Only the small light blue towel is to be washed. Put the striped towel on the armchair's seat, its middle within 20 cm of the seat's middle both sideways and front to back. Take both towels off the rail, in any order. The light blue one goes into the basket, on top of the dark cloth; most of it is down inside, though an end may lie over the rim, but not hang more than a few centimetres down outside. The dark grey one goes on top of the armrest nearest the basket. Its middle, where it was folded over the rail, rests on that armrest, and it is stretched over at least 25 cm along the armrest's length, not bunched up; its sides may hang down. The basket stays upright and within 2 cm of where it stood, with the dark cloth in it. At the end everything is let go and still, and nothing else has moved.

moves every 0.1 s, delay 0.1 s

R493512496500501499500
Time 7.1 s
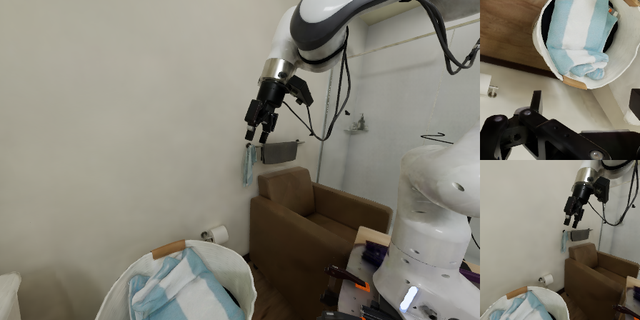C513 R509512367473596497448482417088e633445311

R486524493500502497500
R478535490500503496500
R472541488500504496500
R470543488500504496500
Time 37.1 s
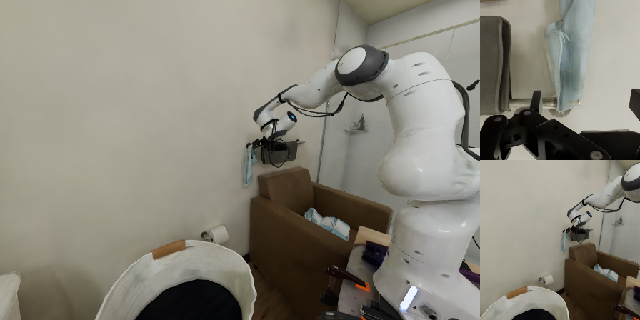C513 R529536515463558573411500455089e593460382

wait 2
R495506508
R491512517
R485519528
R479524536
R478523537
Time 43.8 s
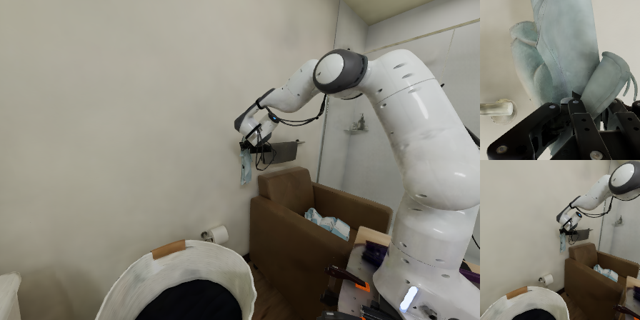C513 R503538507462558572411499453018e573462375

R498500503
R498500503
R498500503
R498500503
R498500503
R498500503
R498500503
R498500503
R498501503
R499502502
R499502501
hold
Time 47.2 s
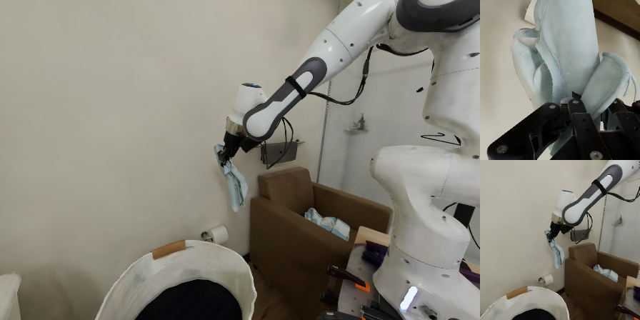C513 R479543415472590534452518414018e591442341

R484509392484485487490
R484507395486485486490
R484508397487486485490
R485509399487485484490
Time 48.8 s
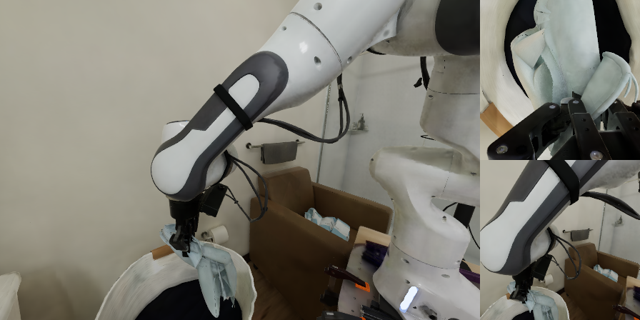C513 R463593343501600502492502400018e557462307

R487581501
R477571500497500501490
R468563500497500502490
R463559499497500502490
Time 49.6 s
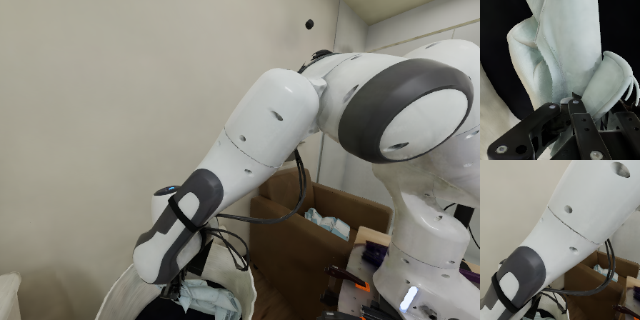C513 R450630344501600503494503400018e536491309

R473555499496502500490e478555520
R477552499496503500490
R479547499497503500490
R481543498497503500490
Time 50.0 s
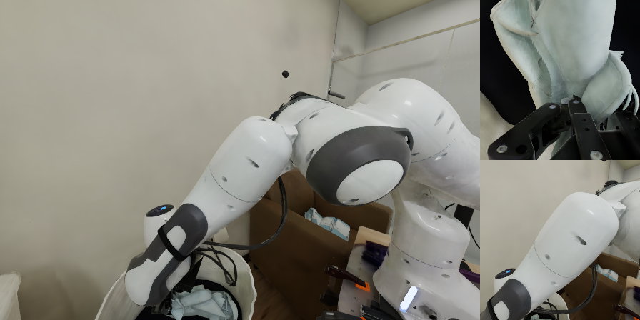C513 R444645345500600502494502400017e530505312

R485530497497503500490
R490517496497503500490
R494507496497503500490
R496501495497503500490
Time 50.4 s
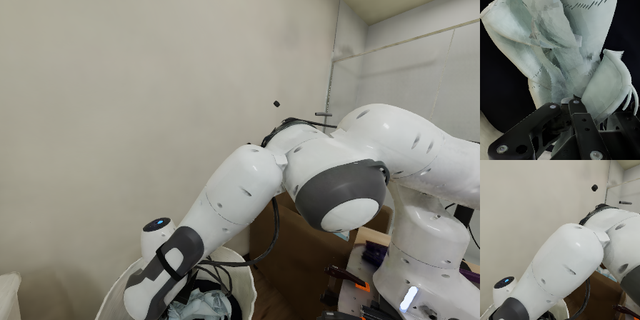C513 R441653346500600503495503400017e529514314

R497499495497503499490
R498500496497504499490
R500501497497503499490
R502502498498502499490
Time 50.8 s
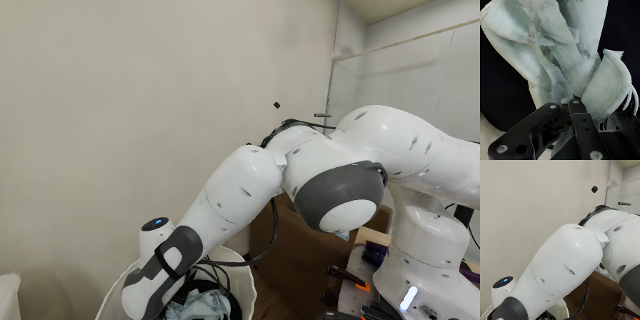C513 R439652345500600501493501400017e528514315

R502502499
R502501499
R502501499
R502500499
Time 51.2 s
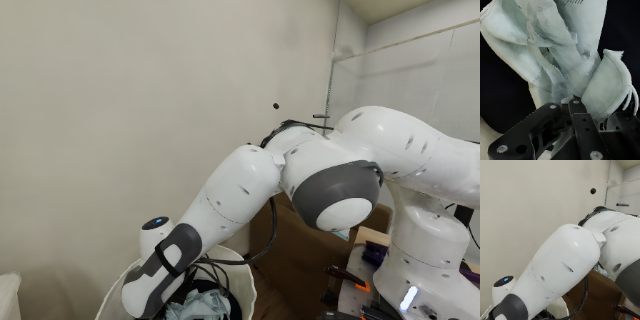C513 R440652345500600500492500400017e528515316

R502500499
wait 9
R501500499500500500532
R501500499500500500532
R501500500500500500532
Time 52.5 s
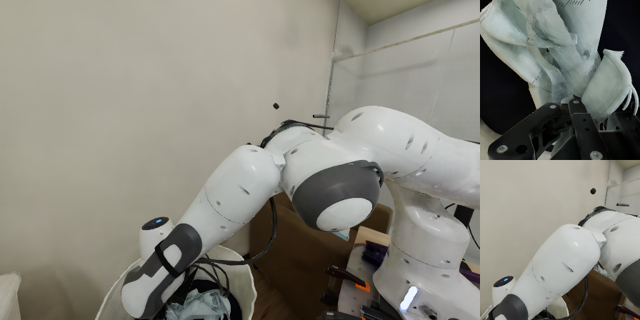C513 R440653344501600500492500400025e528515316

R500499501500500501523
R499498502500500501515
R498498503500500501506
R498498502
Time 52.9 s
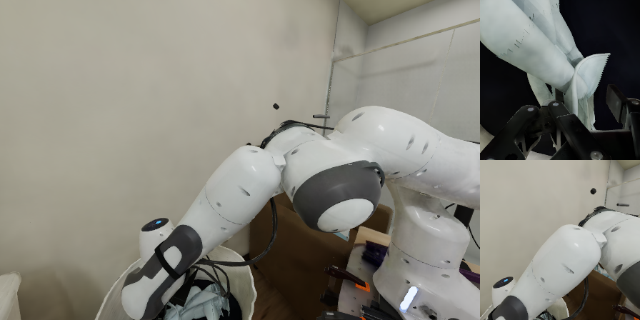C513 R440653344501600500492500400049e528515316

R498498502
R498498502
R498498502
R498498502
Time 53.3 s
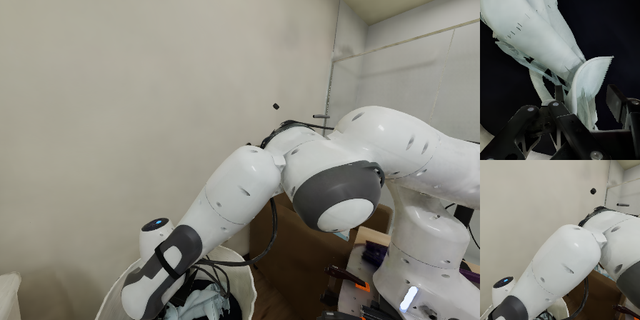C513 R440653344501600500492500400049e528515316

R499498502
hold
R500484500500500500507
R500470499500500500507
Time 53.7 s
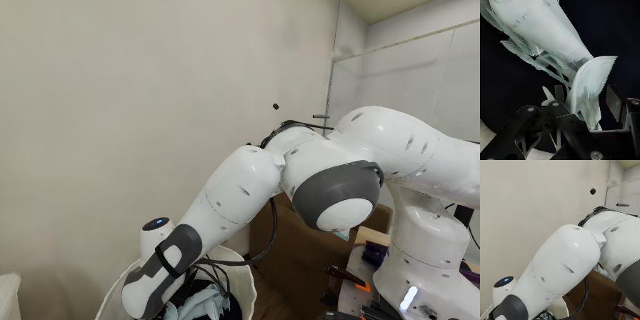C513 R440652345500600500491500400050e529513316

R502447499500499500516
R505430498500499499510
R513414496500496498508
R521406494500493496500
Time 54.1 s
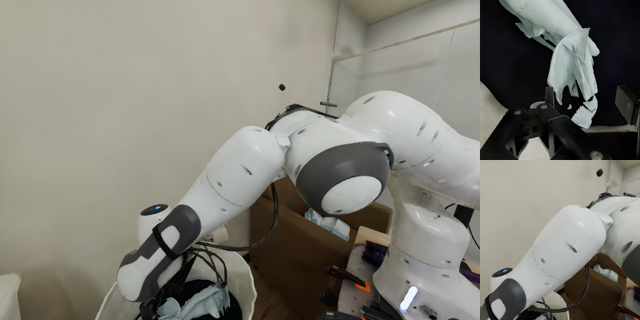C513 R436636346497600500490500400067e531502314

R528402495500490496500
R531401495500489495500e538417502
R534407500500489496500e540423508
R535413505500489496500
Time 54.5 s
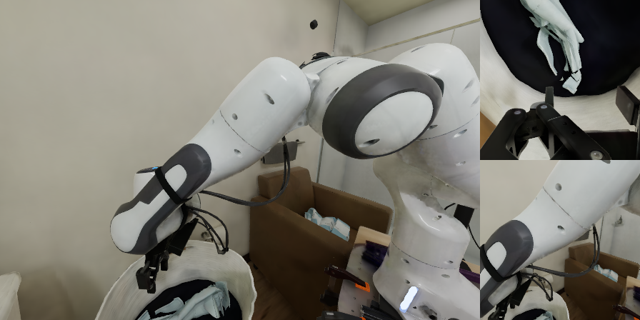C513 R439607345497600500499500400066e539482313

R538424517501489495500
R539434526502489493500
R540448539506487488500
R540458549510485484500
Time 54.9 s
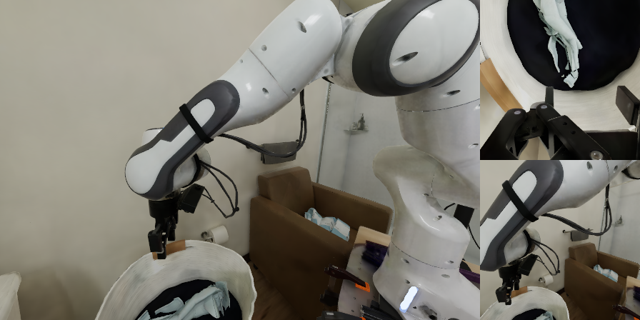C513 R448585352501600501508500400066e548468317

R540471563513483481500
R539480572514482479500
R538488581515482479500
R535491588516483479500e486512515
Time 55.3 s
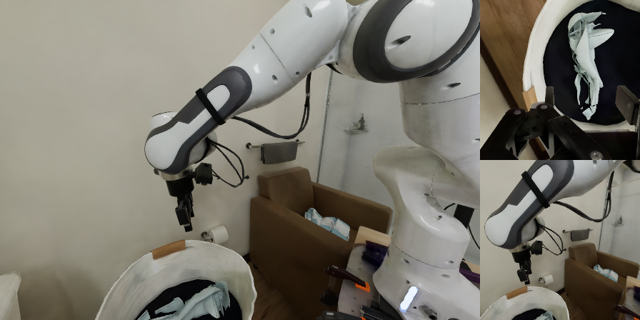C513 R461578371518598512525508403066e551464321

R533493593517483478500e483516516
R532493595517483478500
R530493594516483478500
R529493594517483478500
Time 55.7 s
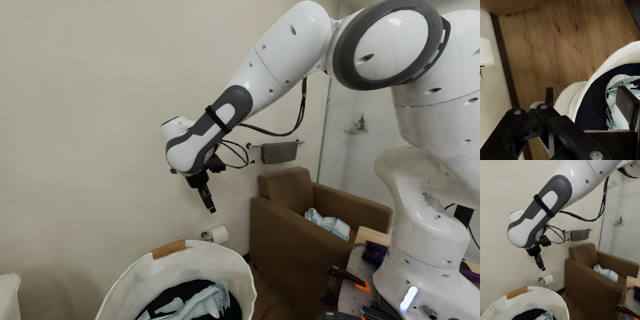C513 R474577397533590529542514410066e548466325

R529492594517483478500
R528491594518483477500
R527490595518482478500
R525490597518482479500e480526516
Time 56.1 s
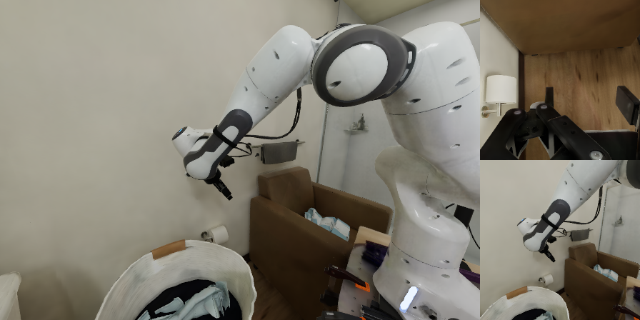C513 R487576423544577546559514420066e544470329

R525490597517481479500e481527518
R526491597517482479500
R527491596517482479500
R527491595517482478500
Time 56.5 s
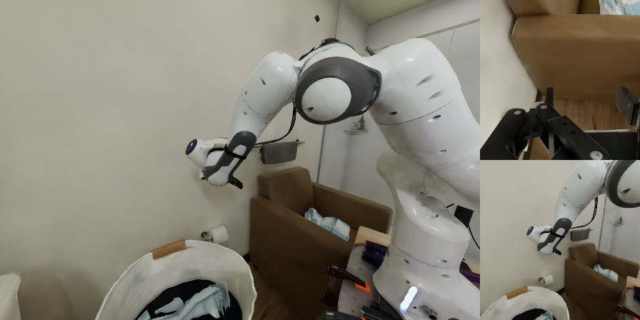C513 R499574451549560564573512433066e540477334

R527491593516481478500
R527491591516481478500e482539523
R527492589516483480500
R528493587516485483500
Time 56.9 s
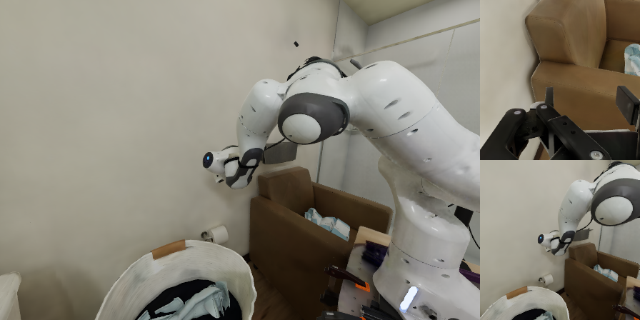C513 R511573477547541578585503447066e536486341

R527493586516488488500
R525493585517490491500
R522493584517491492500
R521495584517491493500
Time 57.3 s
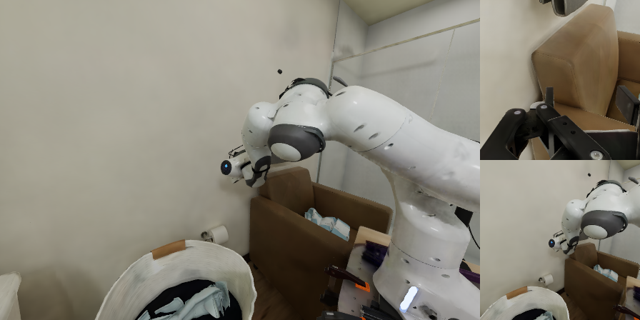C513 R526572500545527585588499453066e534496351

R519497583517491493500
R519498583517490493500
R511500574514491494500e515551551
R504502565511492495500e519541550
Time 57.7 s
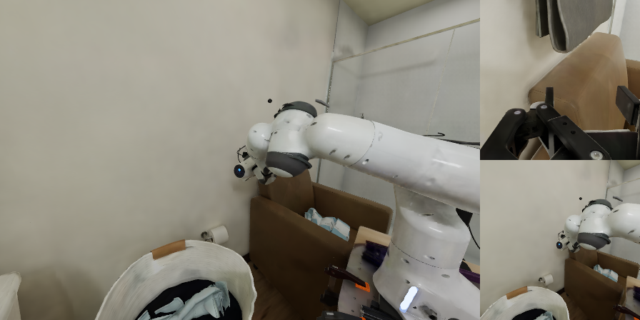C513 R540570522544514589590500456066e536508364

R496503556507493497500
R492501550505493498500
R487502535504494499500
R484503523503494499500
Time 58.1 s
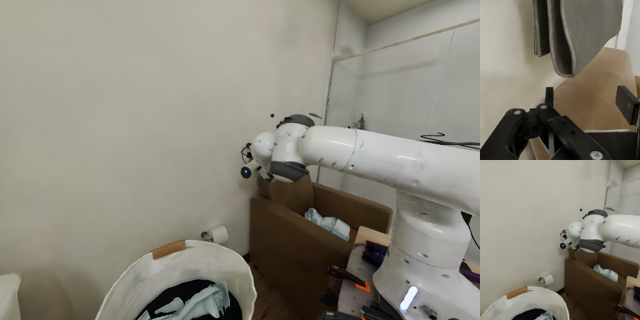C513 R545570536542509590590500457066e540515374

R481505513502495498500
R480506507502495498500
R481505505502495498500
R484505505501496498500
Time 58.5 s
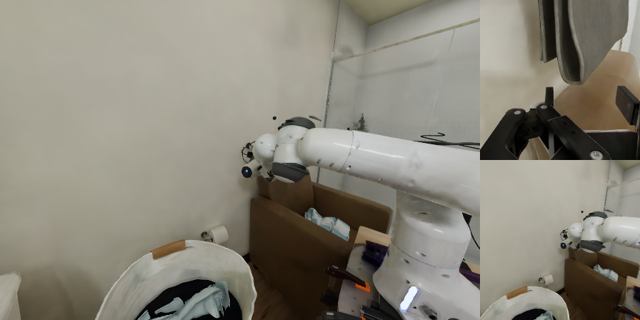C513 R543570538541508591591500459066e542517377

R488504504501497499500
R493503504
R497501503
hold
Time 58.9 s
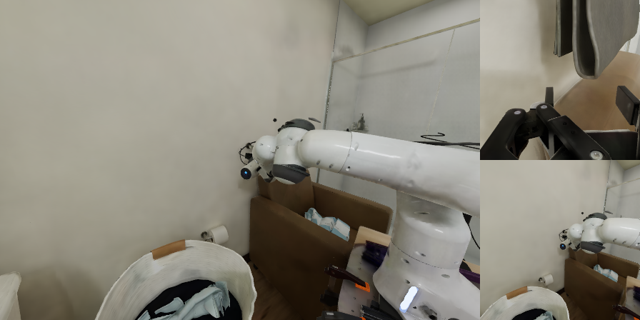C513 R540571539538508592593499462066e543518378

hold
R501498499
R501499498
R501499498
